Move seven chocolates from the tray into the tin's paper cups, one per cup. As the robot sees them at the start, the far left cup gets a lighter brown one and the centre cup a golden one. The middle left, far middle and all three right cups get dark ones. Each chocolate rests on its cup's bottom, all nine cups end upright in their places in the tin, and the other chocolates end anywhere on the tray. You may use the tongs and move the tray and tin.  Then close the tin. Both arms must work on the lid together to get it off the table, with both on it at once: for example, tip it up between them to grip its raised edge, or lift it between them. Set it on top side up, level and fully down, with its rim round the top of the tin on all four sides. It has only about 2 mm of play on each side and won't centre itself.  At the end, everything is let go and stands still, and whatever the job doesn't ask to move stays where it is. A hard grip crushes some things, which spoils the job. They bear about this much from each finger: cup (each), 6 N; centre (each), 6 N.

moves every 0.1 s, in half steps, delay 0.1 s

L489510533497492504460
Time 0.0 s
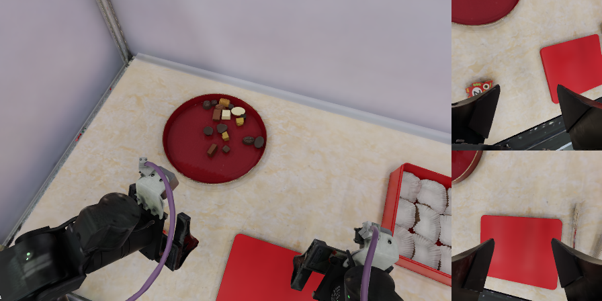C563 R543656263502569572594523476089 L474652281557568547579471446089

L478520565495486509460
L466530602494478513466
L466526620494478515494
L473512627498480512500
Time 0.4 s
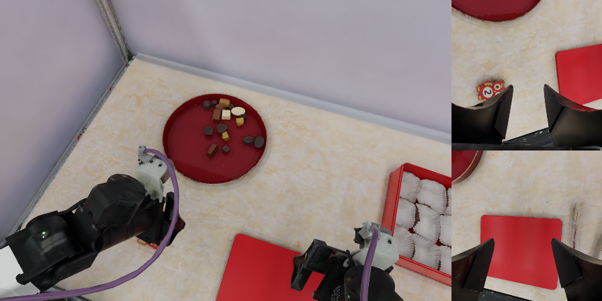C563 R543656263502569572594523476089 L468659290545575548587475457047

L476506634502482510500
L475506636503482509500
L473508638502482510500
L473510640502482510500
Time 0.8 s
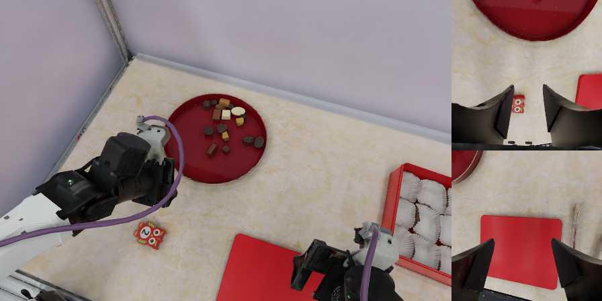C563 R543656263502569572594523476089 L461665308531582549594481471045

L471510641502480512500
L467514641502478514500
L460516642502476516500
L453518637499474520500
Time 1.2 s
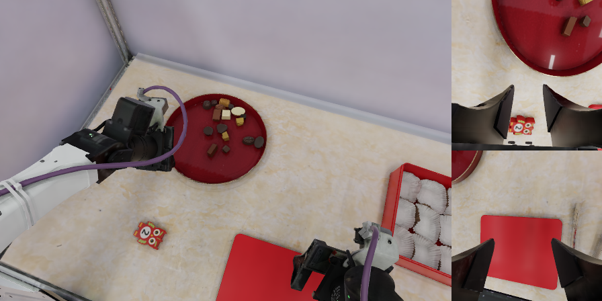C563 R543656263502569572594523476089 L457670332520585549598486485045

L448522632497474522500
L448522619494474523500
L447524609494474523500
L458514566495482517500
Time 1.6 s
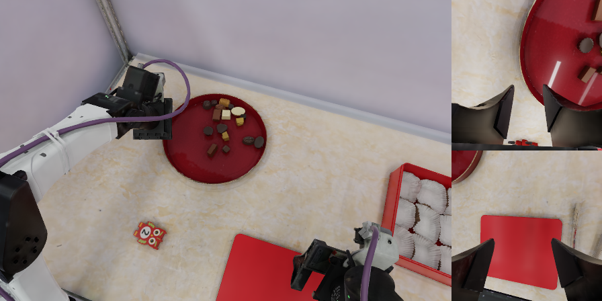C563 R543656263502569572594523476089 L452675350508587549600493496045

L469504530496488514500
L477496503497494510500
L486486502501496506500
L491486507503496505500
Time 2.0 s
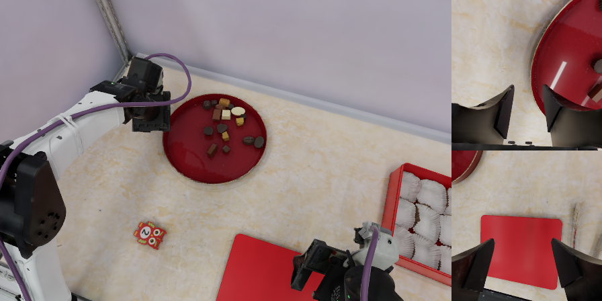C563 R543656263502569572594523476089 L448678355501589546600498500045

L491486509503496505500
L493486507504496503500
L495490507
L495496503
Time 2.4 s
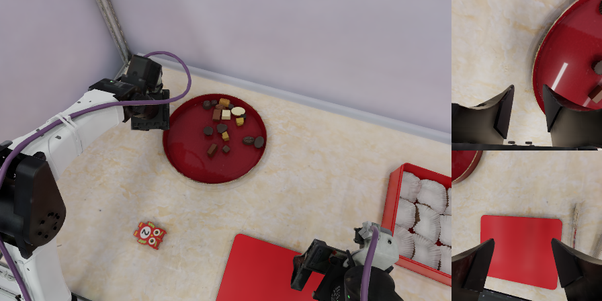C563 R543656263502569572594523476089 L447676356499588548600500501045

hold
hold
hold
L496516497
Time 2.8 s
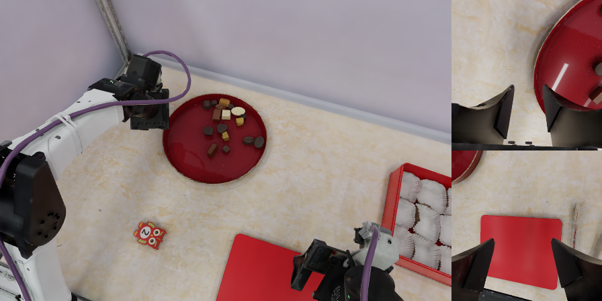C563 R543656263502569572594523476089 L447676356499588548600500502045

L490534497
L491550495
L493560495
L500556502
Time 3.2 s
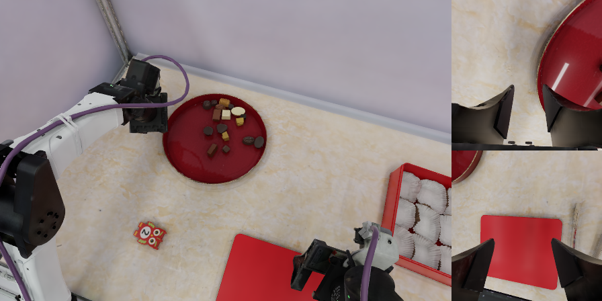C563 R543656263502569572594523476089 L445681355498589546600501503045

L505556507
R492512474499500496500 L485546508
R485526449495502493500 L463542503
R481538426494504489500 L441532499
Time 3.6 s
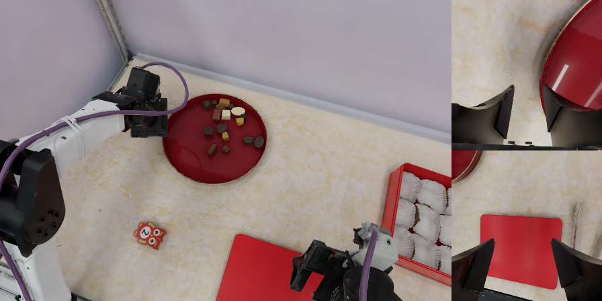C563 R542657262501569572595522477089 L445685356499588548600500503045

R484538419494508489500 L424526497
R492538420494514487500 L410520490497504506500
R496540420492516487500 L405512486497506508500
R498542421492518485500 L411504485497506506500
